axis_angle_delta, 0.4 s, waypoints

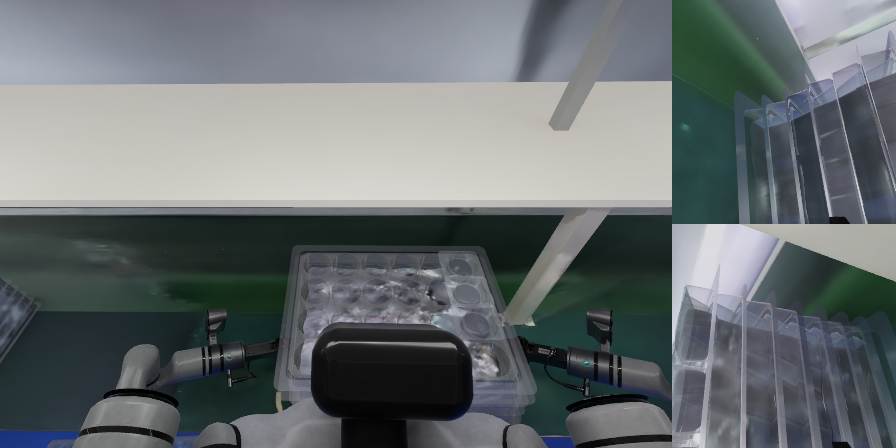R 274 -327 96, 44 77 -46, -5 -48 -87, 0. L 277 123 90, 32 -90 -31, -9 -35 93, 0. Camera -51 31 838, 69 1 -72, 1 -100 -1

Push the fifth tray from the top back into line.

right position: 0.1 -0.5 0.1; rotation: -0.77 0.13 0.63 0.2
left position: 0.1 1.0 0.0; rotation: 0.79 -0.04 0.61 0.5
